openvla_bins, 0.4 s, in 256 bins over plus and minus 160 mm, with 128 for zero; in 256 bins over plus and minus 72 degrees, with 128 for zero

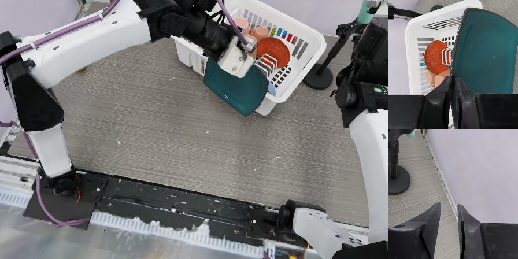R 410 -148 549, 69 -49 54, 71 31 -63, 24. L 112 -175 588, 80 29 52, -51 79 35, 7. Camera 715, 1 -44 -90

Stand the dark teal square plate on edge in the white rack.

128 128 128 128 128 128 66 120 141 143 120 124 130 0
